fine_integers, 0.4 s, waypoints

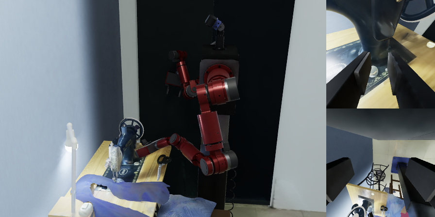R 287 -430 214, 22 -1 -97, -97 -4 -22, 78. L 397 193 71, 72 -45 -53, -53 -85 0, 24. Camera 42 1831 932, 13 -93 -34, -99 -14 0
28662,-42963,21418,-21514,20700,-2561,7795,39717,19280,7097,24398,-7008,13551,2440

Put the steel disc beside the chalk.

28662,-42964,21418,-21514,20701,-2561,7795,40957,20684,4167,24480,-8103,12293,3640
